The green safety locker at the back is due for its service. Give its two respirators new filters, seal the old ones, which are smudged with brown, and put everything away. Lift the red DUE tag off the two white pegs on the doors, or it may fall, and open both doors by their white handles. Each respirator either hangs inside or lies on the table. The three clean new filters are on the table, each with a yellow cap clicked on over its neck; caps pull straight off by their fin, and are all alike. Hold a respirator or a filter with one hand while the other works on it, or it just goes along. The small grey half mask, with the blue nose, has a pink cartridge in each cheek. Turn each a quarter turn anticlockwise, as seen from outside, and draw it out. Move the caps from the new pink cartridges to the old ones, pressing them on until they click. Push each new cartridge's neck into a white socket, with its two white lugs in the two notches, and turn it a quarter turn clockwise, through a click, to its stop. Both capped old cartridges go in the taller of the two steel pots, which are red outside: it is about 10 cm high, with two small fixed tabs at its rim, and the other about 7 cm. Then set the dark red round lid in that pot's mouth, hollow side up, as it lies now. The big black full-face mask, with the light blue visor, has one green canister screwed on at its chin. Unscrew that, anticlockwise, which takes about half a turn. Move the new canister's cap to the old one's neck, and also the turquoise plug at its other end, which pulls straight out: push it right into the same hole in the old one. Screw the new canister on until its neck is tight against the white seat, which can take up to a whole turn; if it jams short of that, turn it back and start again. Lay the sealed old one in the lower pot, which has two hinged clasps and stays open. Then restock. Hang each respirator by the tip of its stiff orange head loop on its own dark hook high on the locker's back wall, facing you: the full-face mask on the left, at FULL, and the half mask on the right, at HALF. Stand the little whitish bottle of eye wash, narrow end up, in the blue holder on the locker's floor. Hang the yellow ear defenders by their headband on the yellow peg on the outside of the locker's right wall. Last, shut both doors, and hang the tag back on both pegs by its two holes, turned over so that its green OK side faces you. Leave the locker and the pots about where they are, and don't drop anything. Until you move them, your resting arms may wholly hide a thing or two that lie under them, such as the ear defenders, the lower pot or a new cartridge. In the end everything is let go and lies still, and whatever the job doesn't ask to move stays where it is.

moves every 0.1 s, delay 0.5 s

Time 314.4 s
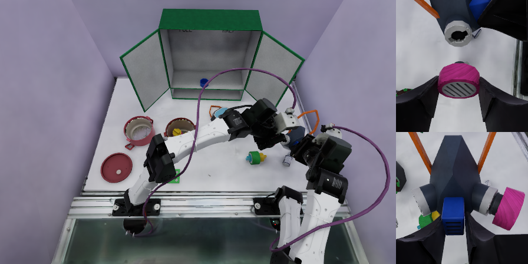C561 R599668328518556581590524463024 L577664333581558508508502400051

L498496499
L498497499
L498497499
L498497499
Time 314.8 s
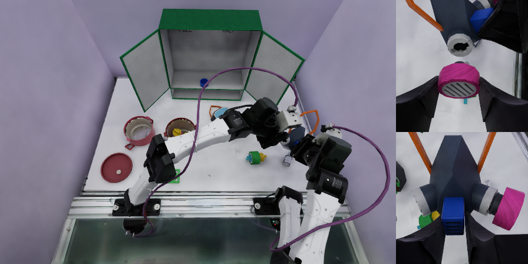C561 R599668328518556581590524463024 L579661334584553509509503400051

L498497499
L498497499
L498497499
L498497499
L498498499
L498498499
hold
L499502500
L499503500
L499504500
